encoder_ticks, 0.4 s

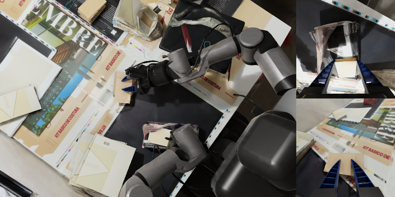R joints -57 -43 62 -87 133 -28 121, 532 8 46, 57 57 -59, 60 -78 -18, 34. L joints -104 48 -97 -135 -104 -71 -43, 241 84 72, 12 5 -99, -35 94 1, 68. Camera 354 109 1352, 5 -8 -100, -82 -57 1
1398,1564,2753,1063,3557,1728,3426,34,870,2598,940,510,869,1243,1561,68

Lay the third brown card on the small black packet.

1393,1554,2759,1071,3528,1740,3408,34,857,2608,948,505,890,1241,1569,92
